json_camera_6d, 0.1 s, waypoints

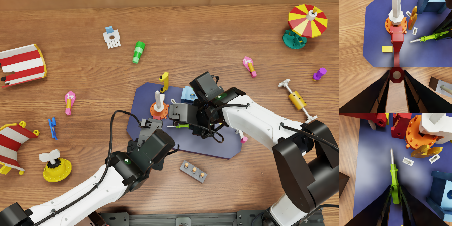R 70 36 888, -31 26 92, 5 -96 29, 17. L -55 98 841, 9 -18 98, 98 18 -6, 27. Camera 886, 0 -33 -94
{"right": {"position": [0.070, 0.036, 0.888], "rotation": [-0.950, -0.135, -0.281, 0.051, -0.956, 0.289], "gripper": 0.017}, "left": {"position": [-0.055, 0.098, 0.841], "rotation": [0.165, -0.968, -0.188, 0.982, 0.179, -0.058], "gripper": 0.027}}

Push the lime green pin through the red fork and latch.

{"right": {"position": [0.069, 0.049, 0.881], "rotation": [-0.917, -0.308, -0.253, 0.230, -0.928, 0.294], "gripper": 0.016}, "left": {"position": [-0.055, 0.098, 0.842], "rotation": [0.167, -0.967, -0.192, 0.982, 0.180, -0.053], "gripper": 0.000}}
